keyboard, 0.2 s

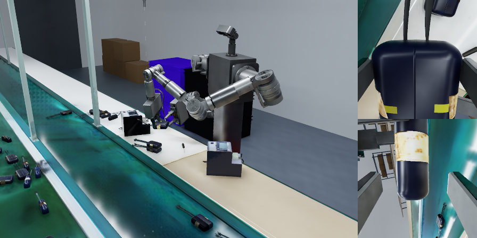R -62 640 1723, -57 29 -77, 24 95 18, 46. L -129 644 1696, 13 98 16, 31 -20 93, 61. Camera 876, 0 34 94, 100 0 0

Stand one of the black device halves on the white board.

R> a3 f2 s5 x1 L> r2 w2 x13
